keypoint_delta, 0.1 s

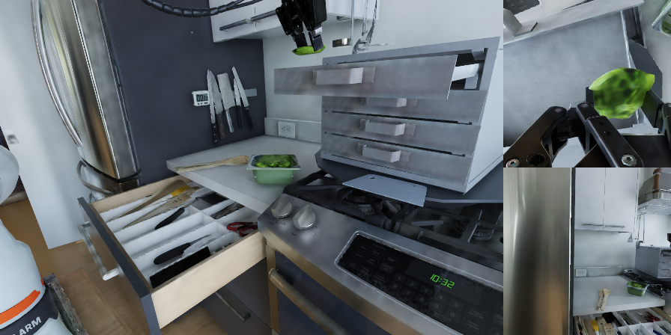R 124 -48 589, 31 94 11, -36 1 93, 50. Camera 339, -2 33 94, 100 7 0

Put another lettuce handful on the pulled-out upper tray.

R531502470508497501503497509
